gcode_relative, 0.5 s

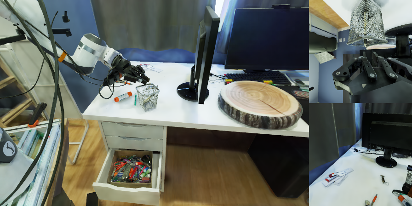R 463 341 150, 68 -62 -40, 67 74 1, 25. Camera 311 -322 500, 23 78 -58, 96 -29 0

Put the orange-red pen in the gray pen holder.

G91 G1 X-12.3 Y59.5 Z-15.6 A11.5 B12.9 C2.1 S25.3
